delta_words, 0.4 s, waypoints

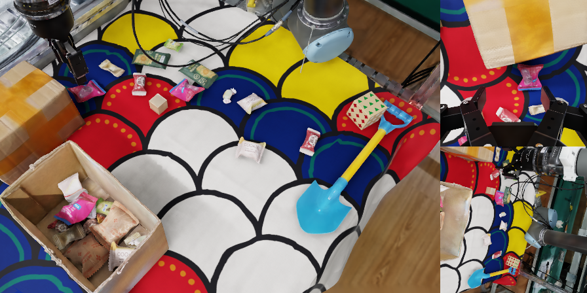R -281 603 517, -1 100 -2, -64 1 77, 74. Camera 744, 4 87 49, 100 -4 0

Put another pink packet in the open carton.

R left 9 down 93 away 41 tipaway 1 ccw 2 tipright 1 open 1
